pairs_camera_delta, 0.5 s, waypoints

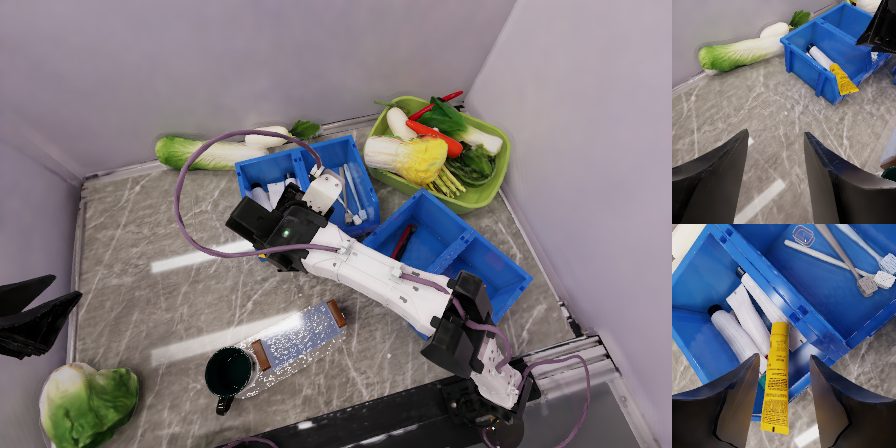R -75 -22 668, 16 -48 86, 85 51 12, 48. L -408 94 450, 42 -75 52, 91 39 -17, 50. Camera 758, 0 -40 -91

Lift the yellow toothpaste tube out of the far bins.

R: position x=-35 y=+3 z=+22 rotation rx=+0.1 ry=-1.8 rz=-2.8 grip=+1 | L: position x=+0 y=+0 z=+0 rotation rx=+0.0 ry=+0.0 rz=+0.1 grip=+1
